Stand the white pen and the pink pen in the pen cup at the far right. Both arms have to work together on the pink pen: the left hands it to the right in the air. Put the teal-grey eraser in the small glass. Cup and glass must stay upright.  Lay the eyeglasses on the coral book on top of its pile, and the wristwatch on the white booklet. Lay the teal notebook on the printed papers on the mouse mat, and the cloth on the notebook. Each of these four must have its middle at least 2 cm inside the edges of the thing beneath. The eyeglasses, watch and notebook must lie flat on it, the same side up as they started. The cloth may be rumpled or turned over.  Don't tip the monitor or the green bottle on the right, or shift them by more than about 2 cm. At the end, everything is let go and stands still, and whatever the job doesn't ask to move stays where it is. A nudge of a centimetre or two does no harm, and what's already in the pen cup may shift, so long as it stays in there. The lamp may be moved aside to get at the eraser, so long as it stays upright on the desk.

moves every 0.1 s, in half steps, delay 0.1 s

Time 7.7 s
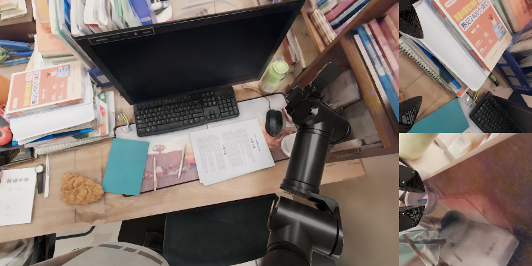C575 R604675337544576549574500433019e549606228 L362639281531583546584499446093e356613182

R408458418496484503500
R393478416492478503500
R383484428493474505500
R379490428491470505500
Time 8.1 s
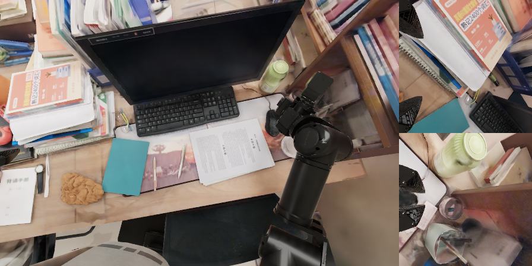C575 R584667321535579551583499444019e547618212 L362639281531583546584499446093e356613182

R377492432491468505500
R378494434491470505500
R376494435491470505500
R374498439487472506500e481512480
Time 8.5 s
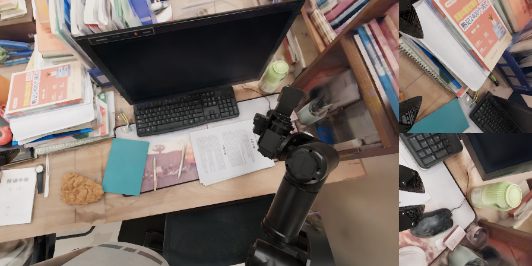C575 R557665307520584551593499465019e541624204 L362639281531583546584499446093e356613182

R373504443483478506500e498504488
R369522444475482508500
R362530449469484508500
R363534457465488509505e642420533
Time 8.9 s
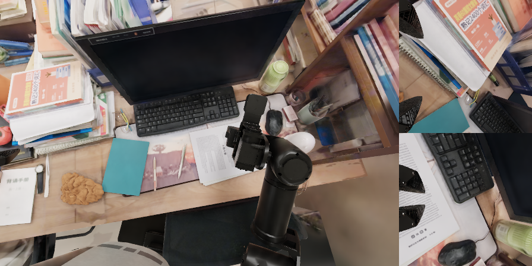C575 R531665296508591541597502477019e540624203 L362639281531583546584499446093e356613182

R371544445460488502505e615406573
R363554445456492502506e551416604
R366550452456494500500e496436616
R388550467467494499505
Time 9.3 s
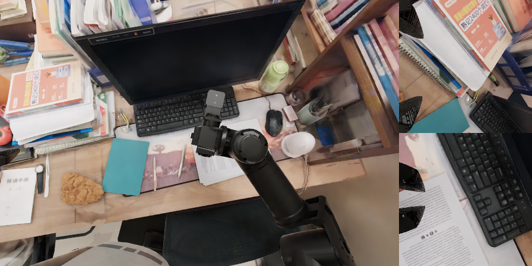C575 R502673287500599514598503479024e556610215 L362639281531583546584499446093e356613182

R402552475476494501500
R437548481484498502500
R471534492e489488524
R494518499e508482515
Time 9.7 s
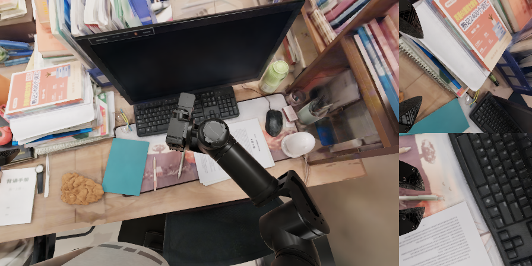C575 R485682282498600500598502481028e547609227 L362639281531583546584499446093e356613182

R506506499
R502504500
R500504498
hold
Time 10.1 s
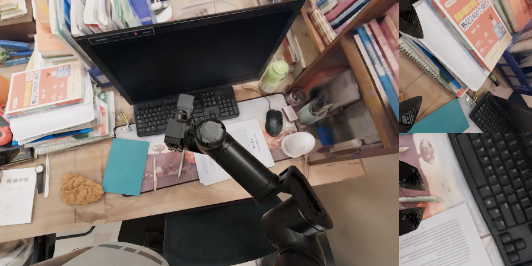C575 R484684282499600500598501482028e547607229 L362639281531583546584499446093e356613182

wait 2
R500514500
R500528500
R499542496
R497550494e497492510
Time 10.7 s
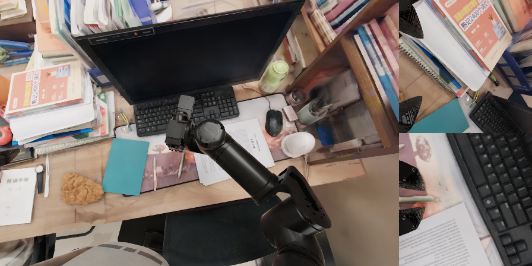C575 R485687283499600500598501481028e547607229 L362639281531583546584499446093e356613182

R499536494e502486514
R506518499
R504508501502500498472
R500504500500500498472
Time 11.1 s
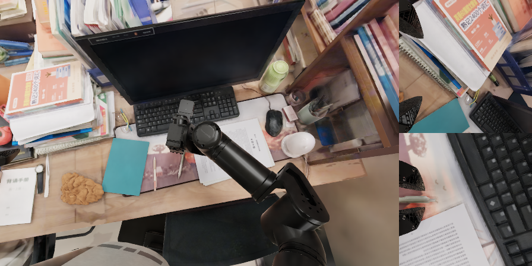C575 R484694282499600500598501481023e546606230 L362639281531583546584499446093e356613182

R497500496500500500482
R497500496500498500489
R499500496500498500489
R500500498500500500489
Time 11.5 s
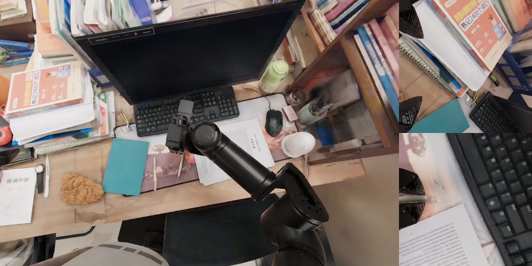C575 R484694282500600500598500482012e546606230 L362639281531583546584499446093e356613182

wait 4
R502484502
R504470501
R513436506504502499490
R524410511506502499490e547460503
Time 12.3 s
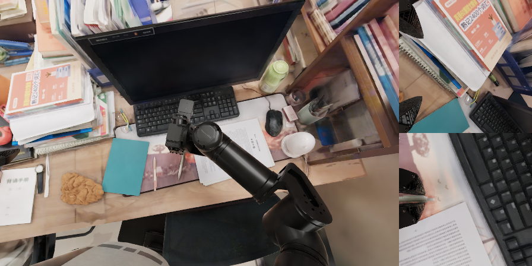C575 R485689282501600500598499481012e549605229 L362639281531583546584499446093e356613182

R562414526522508495490e574452483
R604430536537514489490
R619442526538518487490
R613442527539518488490
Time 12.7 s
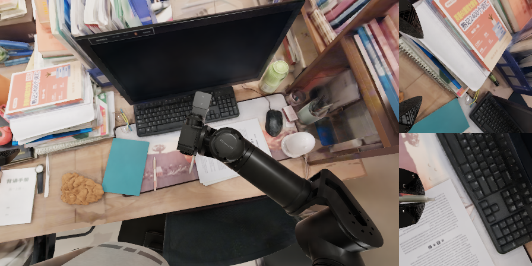C575 R502673287507598518596498473012e563598223 L362639281531583546584499446093e356613182

R613446527538518487490
R617448526536520485490
R616450524534520483490
R620452523534522481490
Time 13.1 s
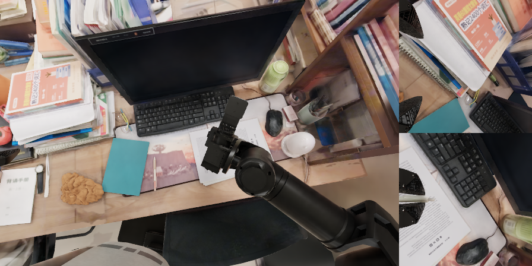C575 R527662294523588543591497458012e576592210 L362639281531583546584499446093e356613182

R620456523531522479490
R620458521529524476490
R622458523529526476490
R624464521527526474490
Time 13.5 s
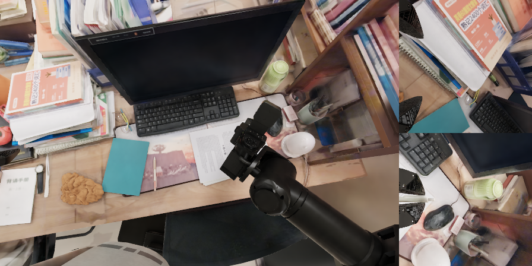C575 R553651300545570556581495442012e581587201 L362639281531583546584499446093e356613182

R630466520524528472490
R628466520525528474490
R628464520527528474490e491524491
R628464520526528472490e483534496
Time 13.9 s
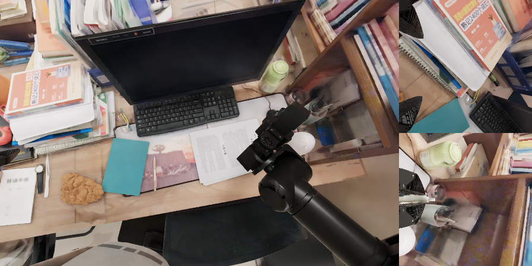C575 R580642305568546557567494426012e581588199 L362639281531583546584499446093e356613182

R626470519525528476490
R624470521525528476490
R611482529518520481490
R599494532512514488490
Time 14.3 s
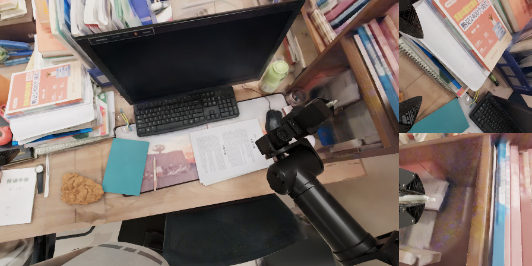C575 R605635310584522549551498414012e577594201 L362639281531583546584499446093e356613182

R590502536507508493490e473530522
R578514537e473530522
R557518520
R536510511
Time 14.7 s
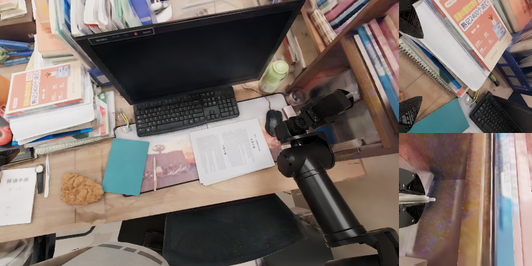C575 R622636317587517547547499412012e573599206 L362639281531583546584499446093e356613182

R514504510
R505500505
hold
hold
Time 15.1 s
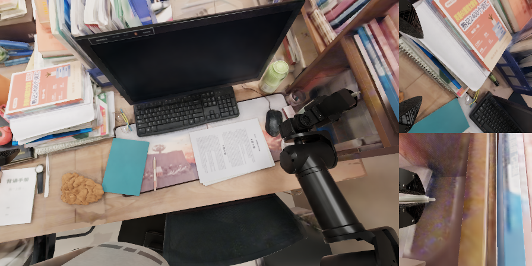C575 R625637318587517546547499412012e572600207 L362639281531583546584499446093e356613182

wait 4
R500508500
R498518498
R495536497
R495554495
R495566493
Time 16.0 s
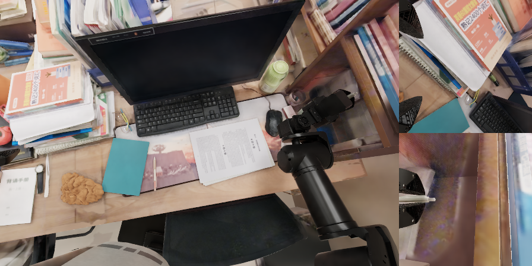C575 R625641319587517546547500412011e569602208 L362639281531583546584499446093e356613182

R495566493
R495566493
R495566493
R495550493e461528510
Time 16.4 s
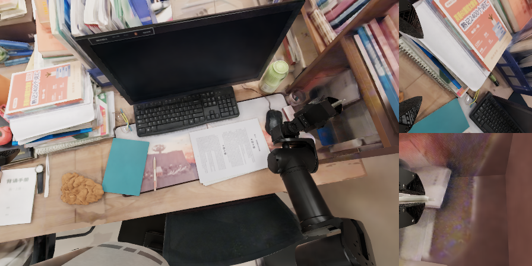C575 R624654318587517546547500412011e563607211 L362639281531583546584499446093e356613182

R497534494e473520506
R503516494500502502514
R501504496500502500513
R500500498502500500511
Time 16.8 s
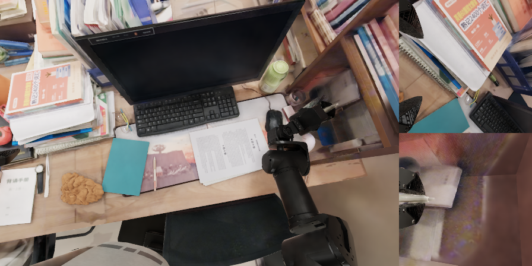C575 R624660317587517546547500412016e558611212 L362639281531583546584499446093e356613182

R500500498502500500505
hold
hold
hold
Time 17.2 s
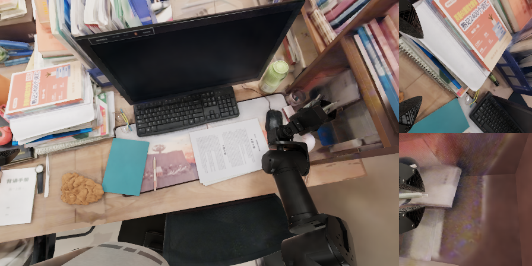C575 R624660317587517546547500412024e558611212 L362639281531583546584499446093e356613182

hold
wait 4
R487492494 L490516489498496500494
R474482486 L481532478496492503494
R442468474498496500500 L459566455490484503480
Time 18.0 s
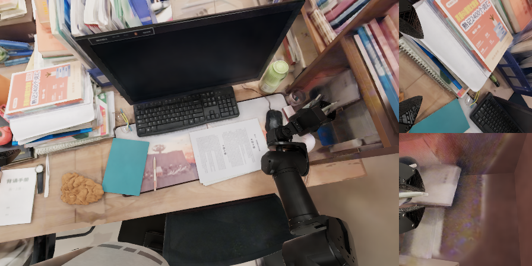C575 R622658316588517545546501411024e560610210 L361641280530583547585499447090e358613180

R418458463496494503500 L447590437486480504483e537494432
R393458460488482516505 L442602429486478504473e541492434
R381460456480472527505 L442600429487478506481
R376456453476466534509e569432416 L449596440484476504480
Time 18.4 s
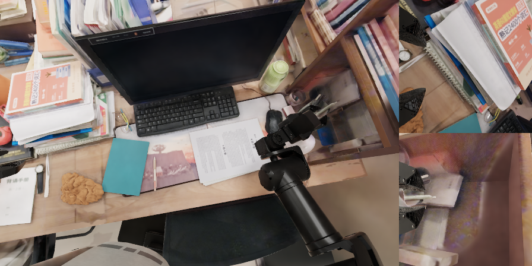C575 R605651308583527550552498414026e571604198 L350658270520587544591500459065e365613170

R372456453475462538507e558426425 L453594450484476504488
R410462466484472529507 L461590469486478504492
R445472480492484515500 L467586482486478504500
R472492490495492507500 L481560497490484503500e495508519
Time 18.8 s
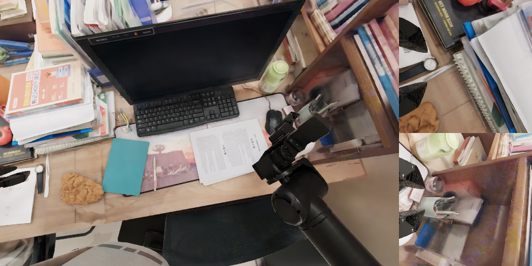C575 R584644299562551559569500427034e582591186 L339677261509592537597500476050e371615168

R492496497 L490538499494490501500e492502513
L494514501
L500504502
L501500504
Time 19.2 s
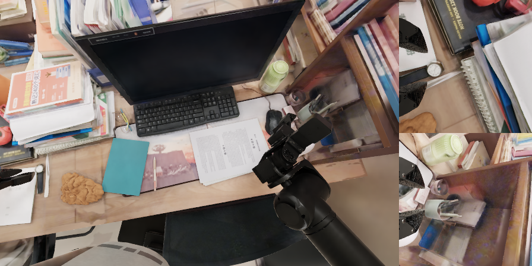C575 R582643298560553559570500429036e583589185 L337683260506594534598500482049e370616170

L501500504
L501500504
L501500504
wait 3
L503510508
L506522513
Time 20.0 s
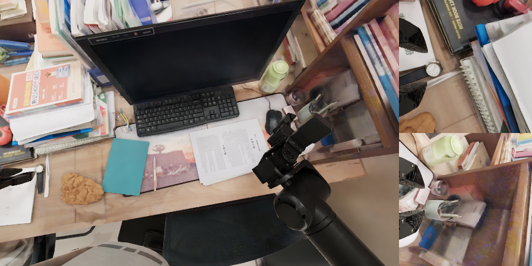C575 R582643299560553560570500429036e583588185 L337684260506594534598501482049e371617171

L508538517
L506550517
L508538511
L507522505
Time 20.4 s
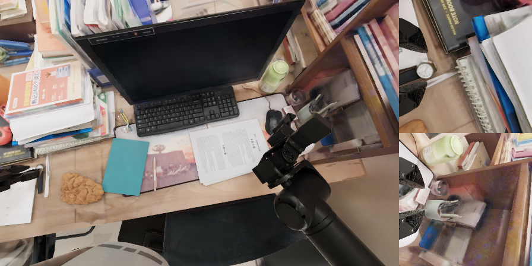C575 R582643299560553560570500429036e583588185 L338691264505594534598501482049e372619174

L502510502502500500460e491494495
L504504499502500500460e491492493
L497500490498500500462
L499502492498500500470
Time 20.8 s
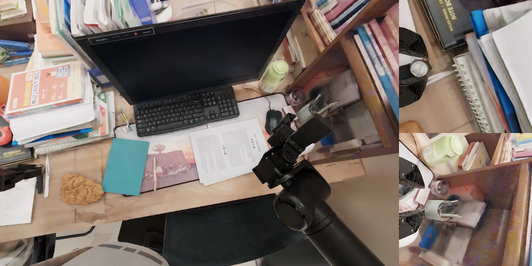C575 R582643299560553560570500429036e583588185 L339693265506593535598501482031e372619174

L499502492498500500470
L499502492498500500470
L499500494
hold
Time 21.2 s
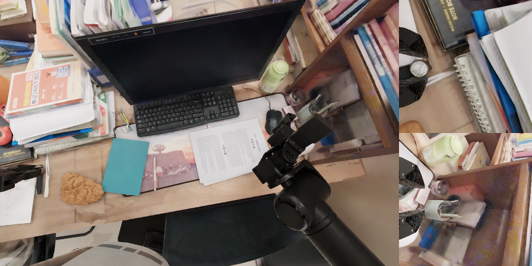C575 R582643299560553560570500429036e583588185 L338693264505594535598501482031e372619174

hold
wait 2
L498486498
L494472497
L461460481
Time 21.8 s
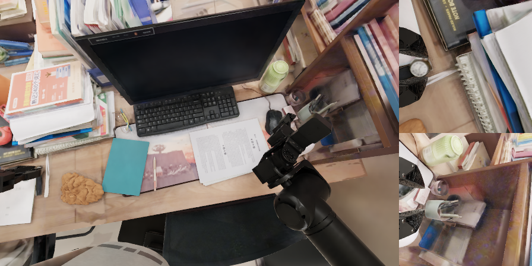C575 R582643299560553560570500429036e583588185 L339692264506594534598500482031e371618173

L434456461
L414476447
L410500446
L440524462e486482486
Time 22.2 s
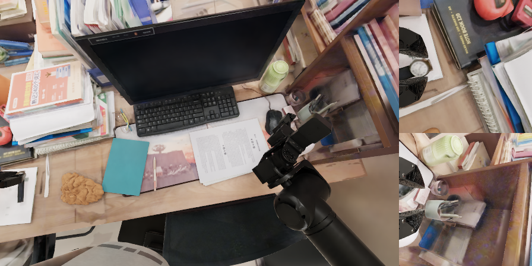C575 R582643299560553560570500429036e583588185 L326686256506594535598501481031e367613169

L473534484e491492495
L495526495
L500518498
L500508502502500500516
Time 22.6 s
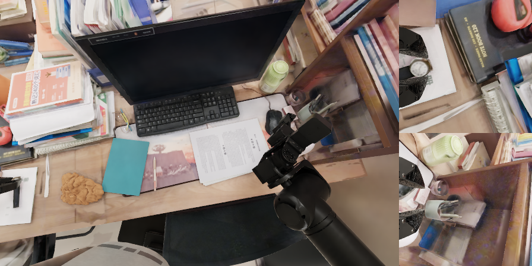C575 R582643299560553560570500429036e583588185 L321691252505594534598501482031e366612167

L503504504502500498516
L503500506502500500514
L501500506502500500506
L501498506
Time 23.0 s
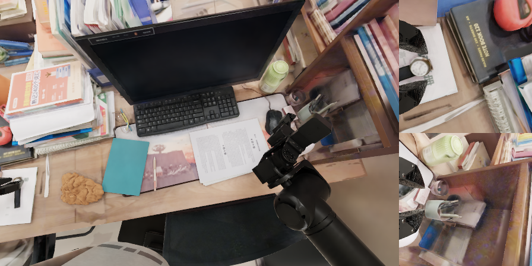C575 R582643299560553560570500429036e583588185 L321692252505594534598501482045e366612167

L501500506
L501500506
L501500504
hold
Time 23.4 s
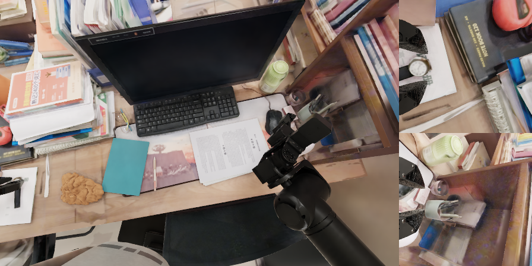C575 R582643299560553560570500429036e583588185 L321692252506594535598501482046e366612167

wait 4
L502480500
L504462501
L533436505502498500500
L560420512506496501500
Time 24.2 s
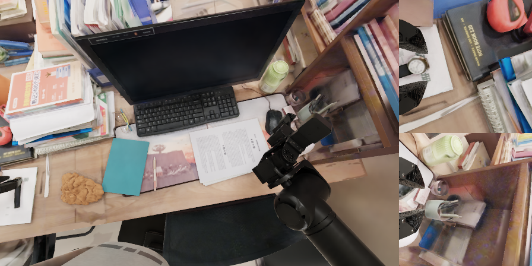C575 R582643299560553560571500429036e583588185 L323686254506593536599500483046e367612166

L604440524514496500500
L633468528518496499500
L652482533520496495500e585518472
L653478541520494495500e586514478
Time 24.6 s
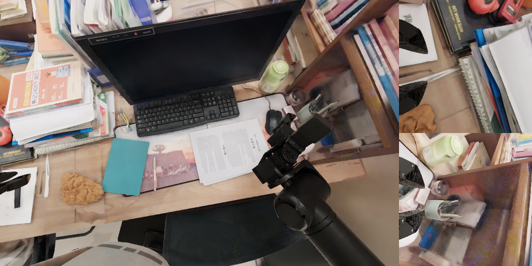C575 R582643299560553560571500429036e583588185 L343676259503589545599503488046e377613161

L652478535520494495500
L657478537520494495500
L647480524516494498500
L651480525518496496500
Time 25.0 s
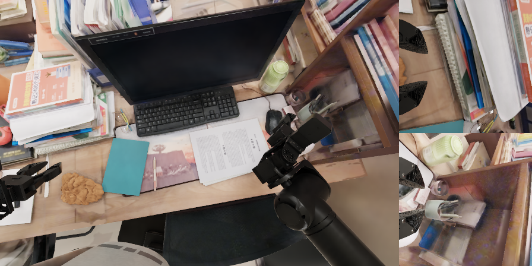C575 R582643299560553560571500429036e583588185 L373671268501581559600503495046e388613156

L652486533516492496500
L651494539514488496500
L647500566513476494500
L639514581507466493500
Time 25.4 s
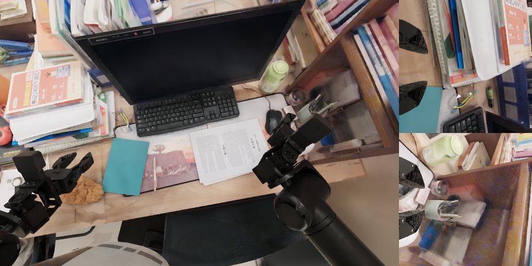C575 R582643299560553560571500429036e583588185 L399668277493573568600503507046e391614157

L618528607501454494500e535594649
L602536625499446494500
L564548624498452498500e543560676
L548550614497470496500e531532651
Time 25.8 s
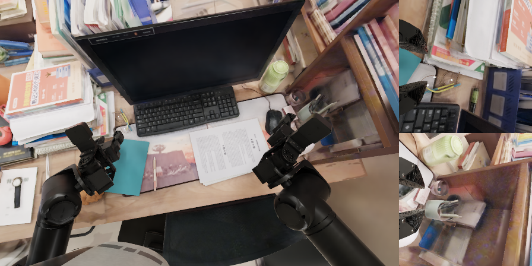C575 R582643299560553560571500429036e583588185 L418675298470573562590500543046e399629182

L506540572498486502500
L494522541
L492514513
L495502505e480500513
